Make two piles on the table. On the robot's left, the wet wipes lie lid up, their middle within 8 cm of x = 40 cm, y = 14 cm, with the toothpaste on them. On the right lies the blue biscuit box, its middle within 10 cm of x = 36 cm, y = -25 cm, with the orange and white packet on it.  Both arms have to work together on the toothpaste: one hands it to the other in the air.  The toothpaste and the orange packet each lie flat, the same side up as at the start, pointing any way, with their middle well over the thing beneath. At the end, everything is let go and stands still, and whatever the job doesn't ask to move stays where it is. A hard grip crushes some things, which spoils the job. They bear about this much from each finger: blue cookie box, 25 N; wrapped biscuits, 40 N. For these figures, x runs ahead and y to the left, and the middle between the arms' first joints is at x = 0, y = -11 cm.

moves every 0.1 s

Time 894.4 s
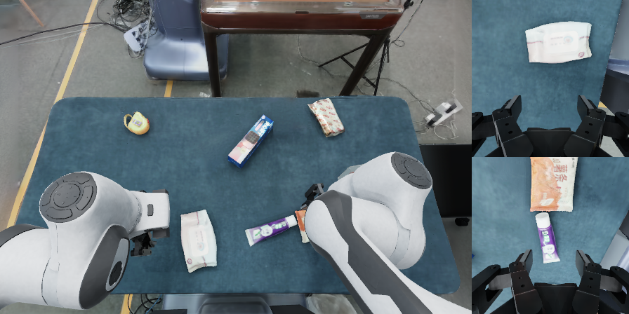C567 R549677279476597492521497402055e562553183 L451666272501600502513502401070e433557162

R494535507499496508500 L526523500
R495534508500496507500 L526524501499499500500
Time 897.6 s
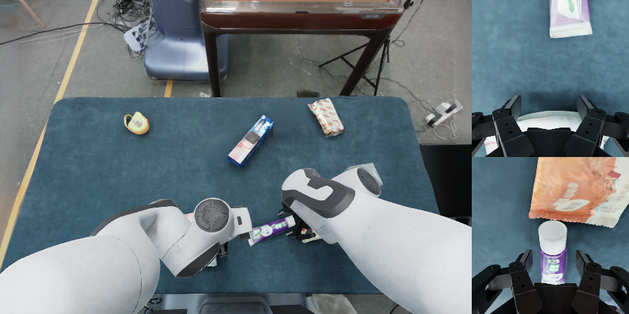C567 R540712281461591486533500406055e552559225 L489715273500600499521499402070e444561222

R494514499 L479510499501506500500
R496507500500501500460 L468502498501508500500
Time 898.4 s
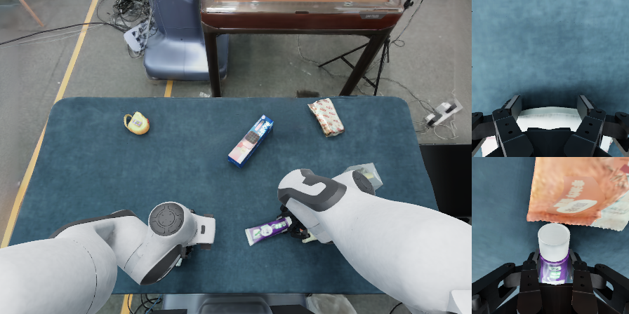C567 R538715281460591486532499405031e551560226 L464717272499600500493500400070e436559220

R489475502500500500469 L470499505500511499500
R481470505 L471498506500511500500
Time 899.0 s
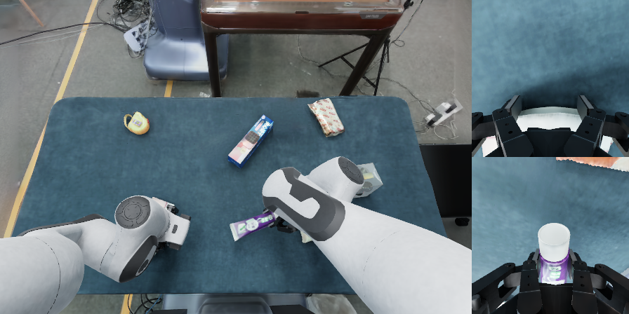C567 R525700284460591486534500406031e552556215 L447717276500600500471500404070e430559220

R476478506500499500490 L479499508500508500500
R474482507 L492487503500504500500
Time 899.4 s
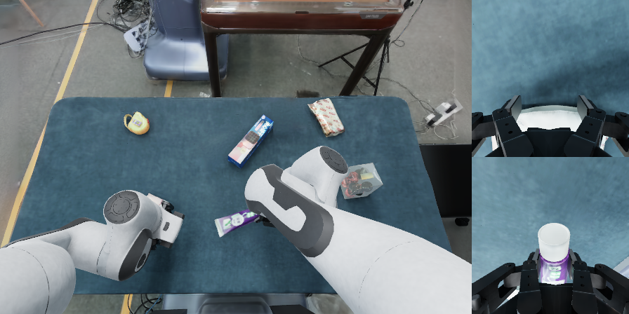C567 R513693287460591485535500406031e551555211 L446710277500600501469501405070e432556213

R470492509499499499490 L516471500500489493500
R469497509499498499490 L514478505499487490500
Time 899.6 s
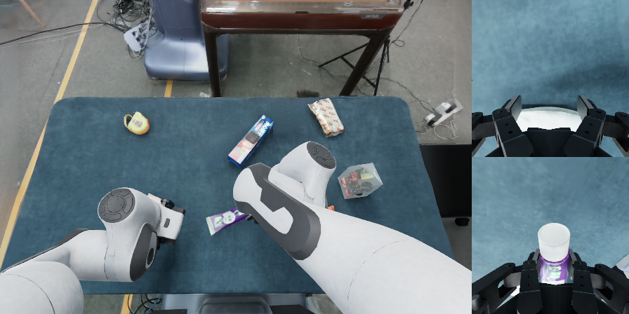C567 R507691288461591485536500407031e550555212 L449705278506600501478502402070e436555205

R468500510 L514480506499486490500
R468501510 L517478508500485490500
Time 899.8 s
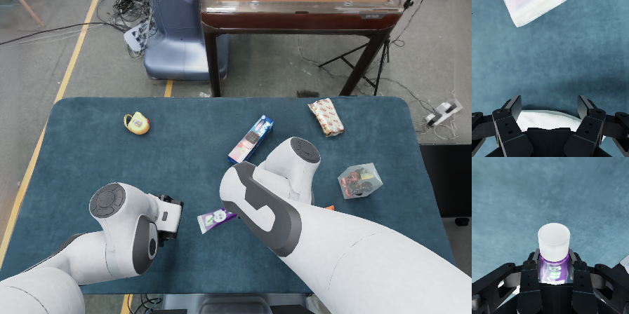C567 R500691289462591484537499407031e547556214 L452701280513599502490503401070e438554202

R468500511501499501490 L515478507500485490500
R468500510 L515479506500486490500
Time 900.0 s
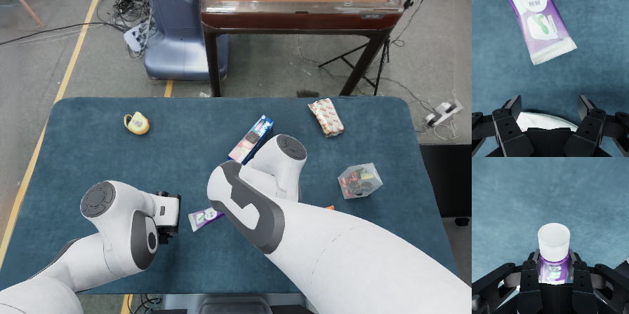C567 R493691291461591484538500408031e545557217 L455696282519598504501504400070e439554198

R468500510 L516478507500485490500
R467500510500499500490 L516478506500485490500
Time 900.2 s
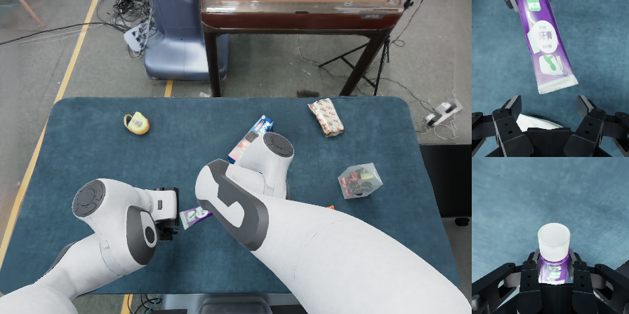C567 R487691293461591484539500408031e542558219 L458692283526596507513504401070e440553194

R467500510 L515478506500485491500
R481500507 L515479507501485491500
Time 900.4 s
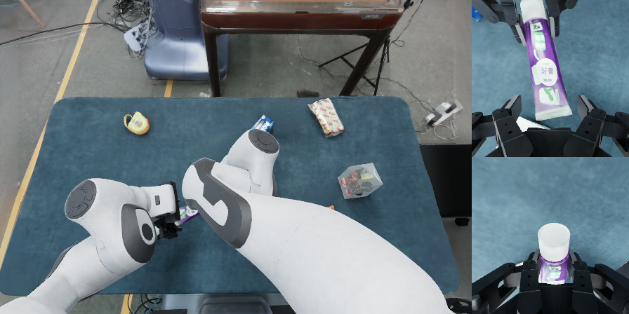C567 R480691294461591483539500408031e540559221 L460687285531595511525503403070e441553190

R496501503 L516479507501486490500
R504500501 L517492506500489492500
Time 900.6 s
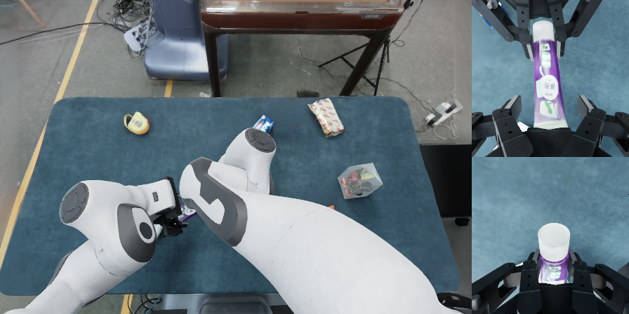C567 R480692294461591483539500408031e539560221 L464684287536592515535502406070e441553189

R501499501 L517504507500491494500
R499498500 L514515506500495497500
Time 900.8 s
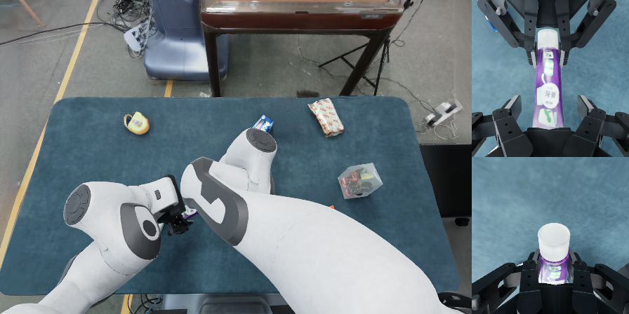C567 R480692295461591483539500408031e540560221 L467686288538591516540500408070e441553191

L509515505
L505511503
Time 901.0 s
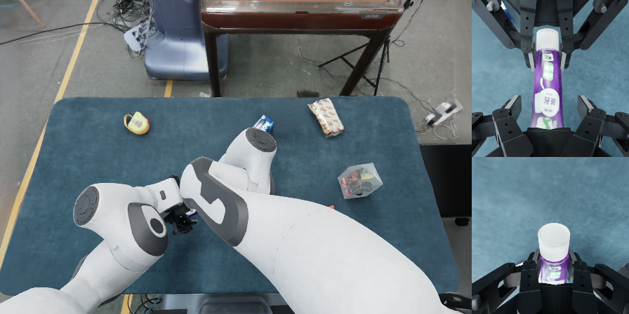C567 R480691295461591484539500408031e540560221 L468689289538591517540500409070e440553195

L503505502
L504504501
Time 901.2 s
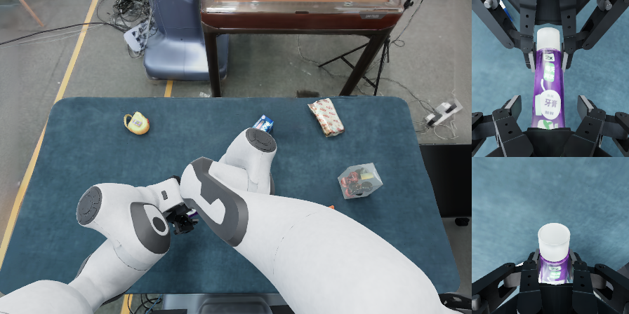C567 R480691294461591484539500408031e540560221 L469690289538591517540500409070e440554197

L504505502
L504507502
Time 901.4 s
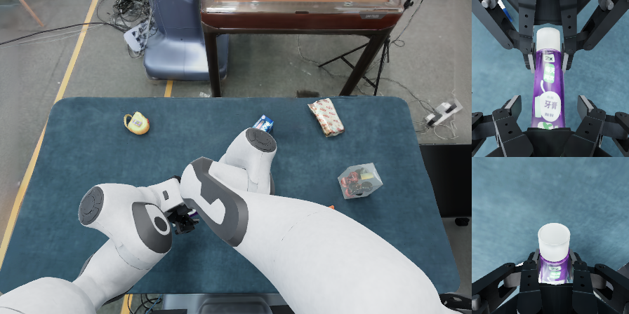C567 R480691294461591484539500408031e540560221 L469691289538591517540500409070e440554199

L504507502
L504506502
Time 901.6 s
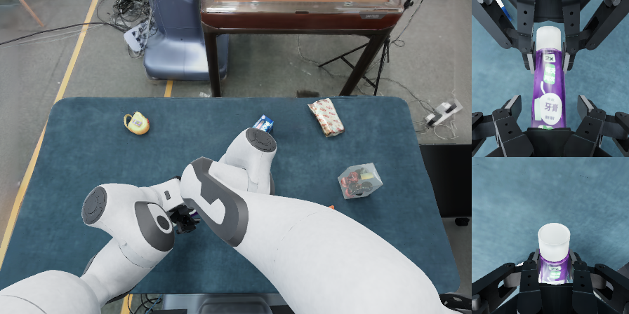C567 R480691294461591484539500408031e540560221 L470692290538591517540500409070e439554201

L504505501
L502503501
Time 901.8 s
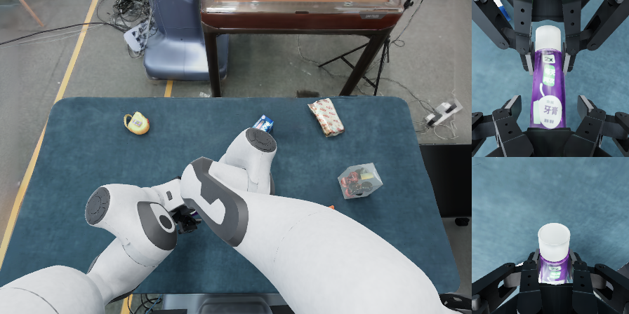C567 R480691294461591484539500408031e540560221 L470693290538591517540500408070e439554202

hold
hold
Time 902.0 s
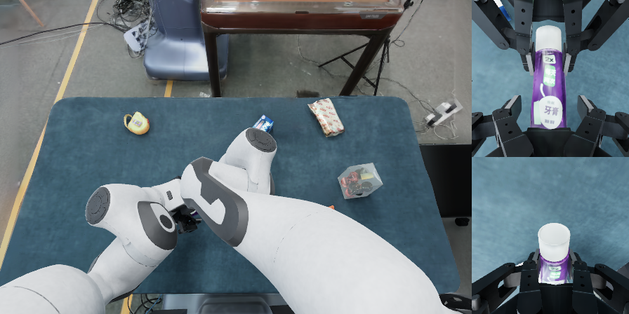C567 R480691294461591484539500408031e540560221 L470693290538591517540500408070e439554203

hold
hold
L501500500500500500460
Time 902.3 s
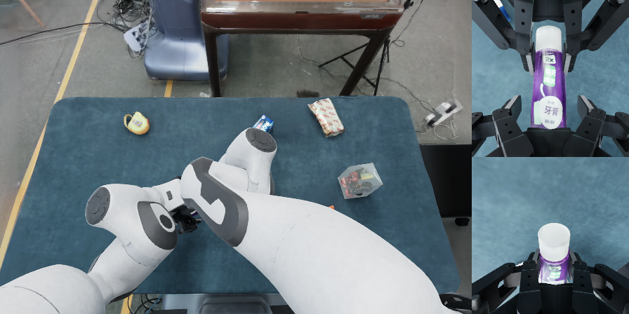C567 R480691294461591484539500408031e540560221 L470693290538591517540500408068e439554203

L501500500500500500460
L501500500500500500460
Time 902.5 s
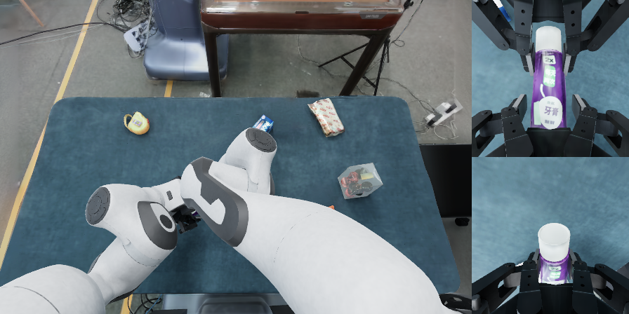C567 R480691294461591484539500408031e540560221 L470693290538591517540500408052e439554203

L500500500500500500460
L500500500500500500460
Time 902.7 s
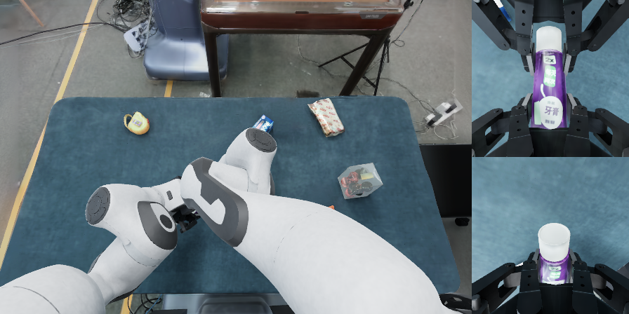C567 R480691294461591484539500408031e540560221 L470693290538591517540500408040e439554203

L500500499500500500460
L500500499500500500460
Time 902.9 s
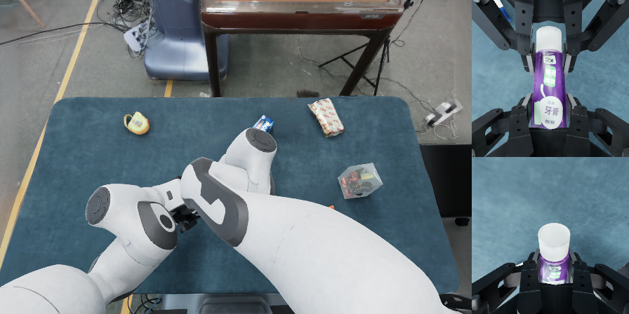C567 R480691294461591484539500408031e540560221 L470693290538591517540500408040e439554203

L500500499500500500460
hold
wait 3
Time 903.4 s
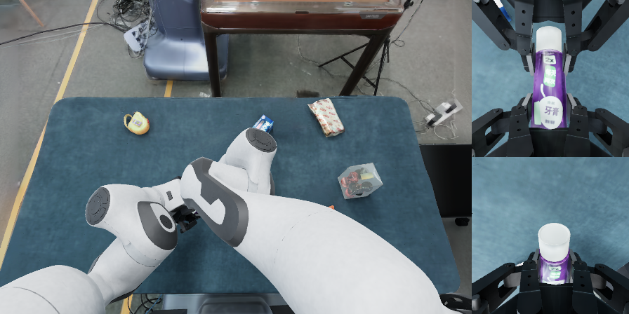C567 R480691294461591483539500408031e540560221 L470693290538591517540500409040e439554202

R500500501500500500524
R500500501500500500524
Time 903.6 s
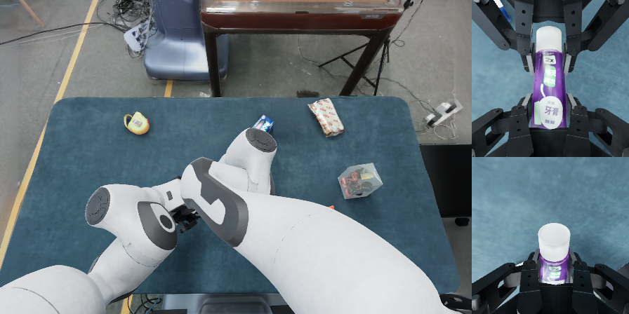C567 R480691294461591483539500408035e540560221 L470693290538591517540500408040e439554202

R500499501500500500524
R501500500500500500516
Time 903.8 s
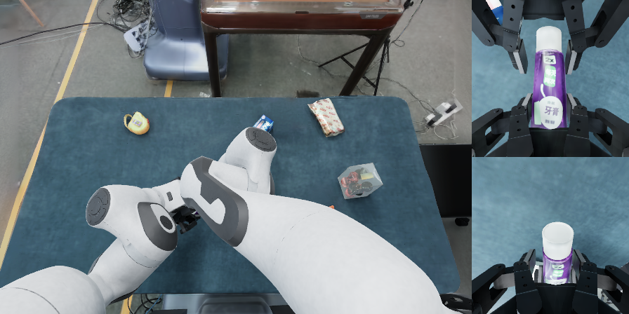C567 R480691295461591484539500408051e540560221 L470694289538591517540500408040e439554202

R507488502500500500508 L500499502
R512475504
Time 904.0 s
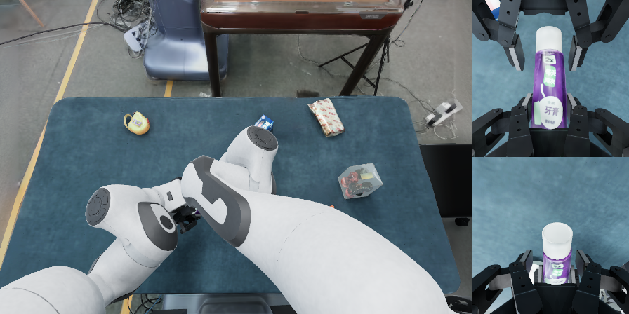C567 R481688295461591484539500408055e541559220 L470693290538591517540500408040e439554202

R518471512501494499530 L487502499
R518479517502489499530 L474504496
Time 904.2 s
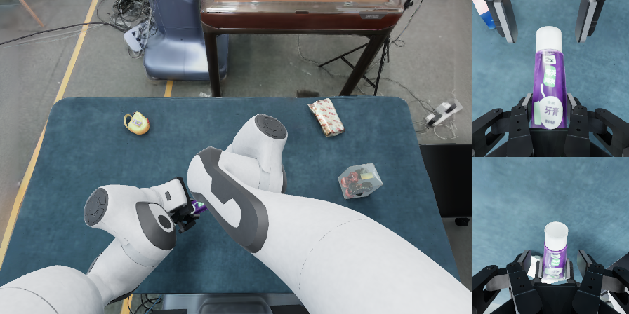C567 R485682298462591483544502410063e544558217 L467694289538591517540500409040e439554202

R516498526503485498526 L465506494
R514507528504482499518 L468504494
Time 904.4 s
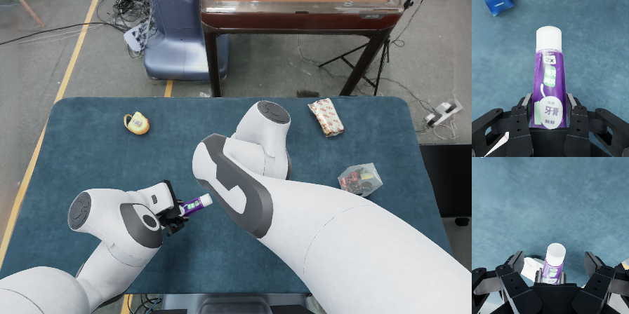C567 R488681303465592481555504416080e543559221 L460695288538591517541500409040e438554202

R512511529504481498509 L471504495
R512509529504482499500 L469505494
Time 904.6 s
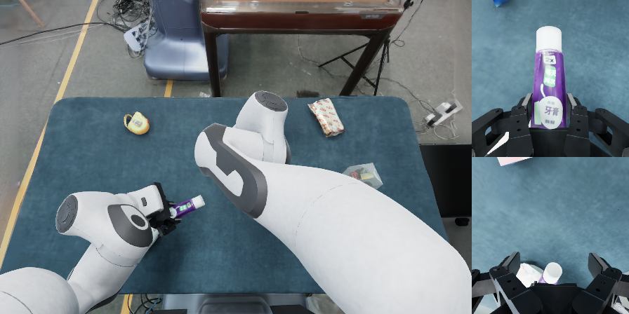C567 R490683309468593480566506425085e542561226 L454696287538591517541500409040e437554201

R513508529504482499500 L468505494
R513509529504481499500 L469505494
